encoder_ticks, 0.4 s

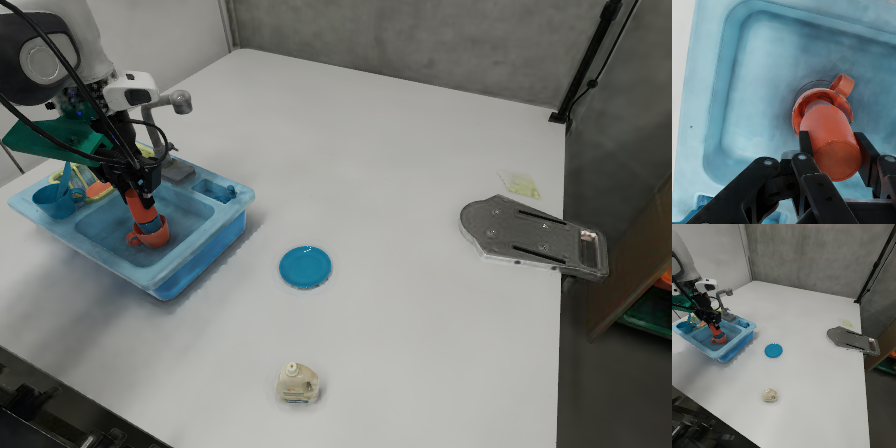R joints 18 28 -4 -128 3 153 7, 523 130 140, -2 -1 -100, -11 99 -1, 35. Camera 209 -367 568, 65 27 -71, 39 -92 1
2258,2363,2001,594,2083,3792,2128,35

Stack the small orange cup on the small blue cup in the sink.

2254,2374,2008,592,2091,3820,2124,0
